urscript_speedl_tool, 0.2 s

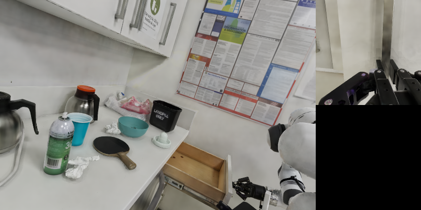R 593 525 858, -90 21 39, -19 -98 9, 15. Camera 407, 7 22 97, 96 -28 0

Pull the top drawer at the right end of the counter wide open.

speedl(in_tool([0.000, 0.001, 0.003, 0.00, 0.00, 0.00]), a=5)
rq_move(244)
